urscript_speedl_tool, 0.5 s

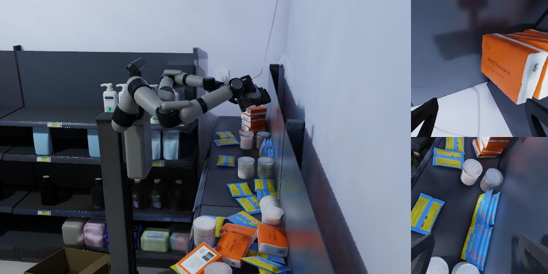R 213 479 1709, 9 66 74, 94 -30 15, 88. L 223 546 2158, 75 52 41, -46 85 -25, 89. Camera 788, 0 34 94, 100 0 0

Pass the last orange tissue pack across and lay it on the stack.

speedl(in_tool([0.000, 0.000, 0.000, 0.00, 0.00, 0.00]), a=5) # right
rq_move(1) # right
speedl(in_tool([-0.001, -0.013, -0.006, 0.00, 0.00, 0.01]), a=5) # left
rq_move(0) # left
